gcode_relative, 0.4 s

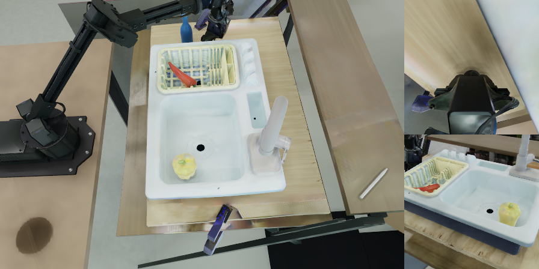R 374 273 -4, -19 12 -97, -51 -86 0, 31. Camera 347 -316 563, -1 47 -88, 100 -5 -3

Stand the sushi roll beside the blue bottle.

G91 G1 X0.2 Y-0.1 Z0.0 A0.0 B0.0 C0.0 S24.1
